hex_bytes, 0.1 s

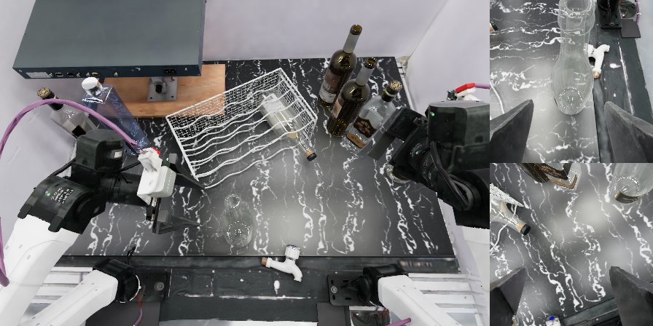R 296 505 247, 21 71 67, 88 16 -45, 87. L -107 536 160, 95 31 -5, -5 -2 -100, 73. Camera 789, -2 91 42, 100 2 0

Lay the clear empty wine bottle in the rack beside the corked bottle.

8008008008008008000008008008008028047F72A2
